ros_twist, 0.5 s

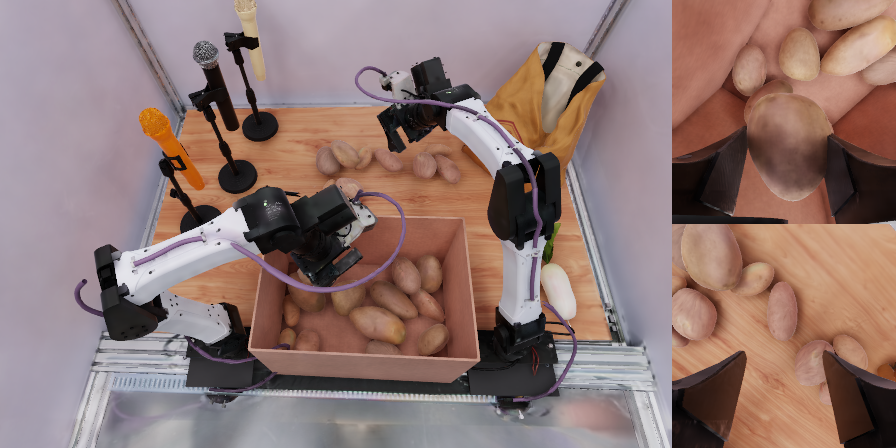R 479 -91 151, 47 41 -78, 67 -75 1, 78. L 105 92 208, 20 -28 -94, -81 -58 0, 67. Camera -200 15 947, 48 6 -88, 3 -100 -5

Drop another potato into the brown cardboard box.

right_twist: {linear: {x: 0.001, y: 0.001, z: -0.005}, angular: {x: 0.00, y: 0.00, z: 0.00}}
right_gripper: {position: 0.077}
left_twist: {linear: {x: 0.000, y: 0.000, z: -0.002}, angular: {x: 0.00, y: 0.00, z: 0.00}}
left_gripper: {position: 0.032}
